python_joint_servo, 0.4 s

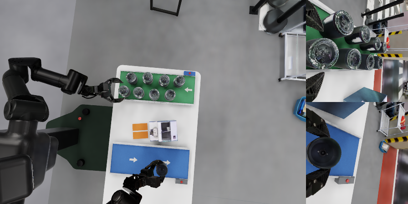R joints -54 -24 54 -84 -81 46 -45, 634 -54 130, 68 16 -71, 24 -97 1, 69. L joints 51 34 24 -136 53 26 26, 342 406 99, 80 18 -58, 22 -98 0, 94. Camera 542 259 1283, -2 8 -100, 99 11 -1
right.servo_j([-0.940, -0.423, 0.937, -1.460, -1.412, 0.802, -0.783])
right.gripper.move(0.069)
left.servo_j([0.897, 0.601, 0.421, -2.382, 0.924, 0.449, 0.459])
left.gripper.move(0.094)

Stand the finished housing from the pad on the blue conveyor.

right.servo_j([-1.037, -0.349, 0.975, -1.184, -1.305, 0.751, -0.585])
right.gripper.move(0.028)
left.servo_j([0.894, 0.602, 0.418, -2.381, 0.921, 0.448, 0.457])
